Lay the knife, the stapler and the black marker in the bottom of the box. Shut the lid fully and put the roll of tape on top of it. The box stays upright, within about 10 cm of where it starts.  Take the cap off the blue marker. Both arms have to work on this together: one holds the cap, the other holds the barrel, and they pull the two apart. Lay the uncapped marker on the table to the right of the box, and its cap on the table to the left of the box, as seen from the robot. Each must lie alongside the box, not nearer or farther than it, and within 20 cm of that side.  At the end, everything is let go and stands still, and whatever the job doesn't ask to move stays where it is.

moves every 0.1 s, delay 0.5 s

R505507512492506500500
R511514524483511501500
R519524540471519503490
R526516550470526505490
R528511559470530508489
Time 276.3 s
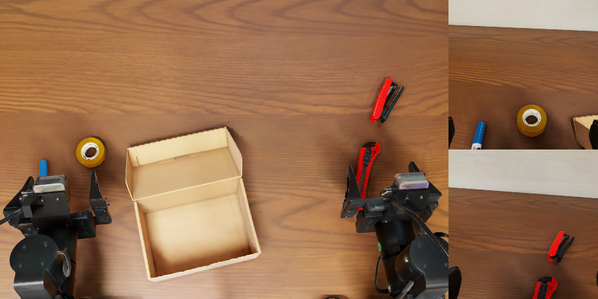C571 R571687309494519598599492508093 L444689304486528595599505513093

R529511561471532511493
R530512562473533514491
R530512565475533515494
R525509558481529515493
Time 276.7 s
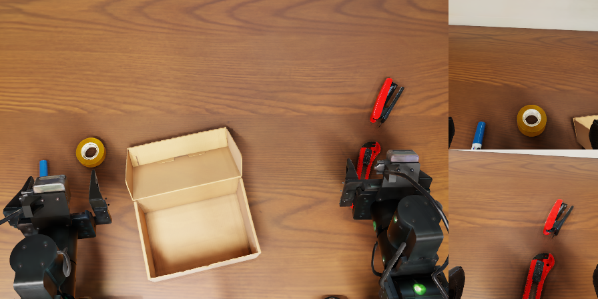C571 R574698317504547588600492500086 L444689304486528595599505513093

R519507551487524514500
R510500534495516511500
R503496522501509507500
R499494511503505504500
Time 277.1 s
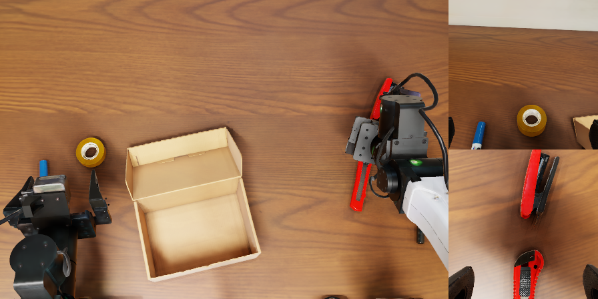C571 R582709334520583553596494473073 L444689304486528595599505513093

R499494509503503503500
R500495508503502502500
R500495508503502502500
R501496507
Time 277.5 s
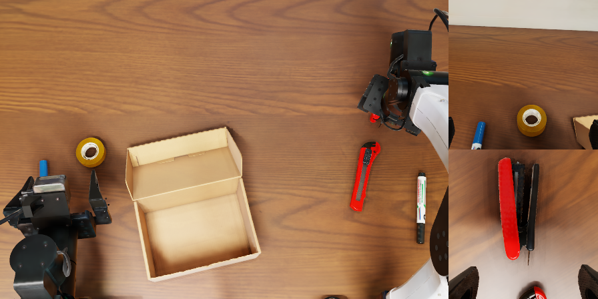C571 R589714346520593531588496453068 L444689304486528595599505513093

R501497505
R501499503
hold
hold
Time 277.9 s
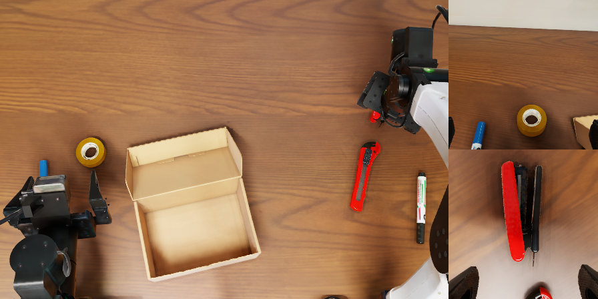C571 R588713347519593531587499451068 L444689304486528595599505513093

hold
hold
hold
R504511508
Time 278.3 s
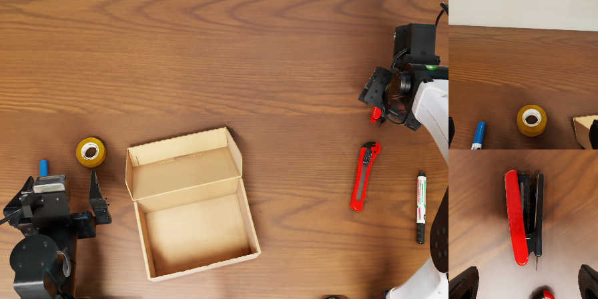C571 R589712349518593533587501450068 L444689304486528595599505513093

R507522515500499499500
R510535519
R510541517498498500500
R508533513498497500500
R505523508499497499500
R501509506500497499500
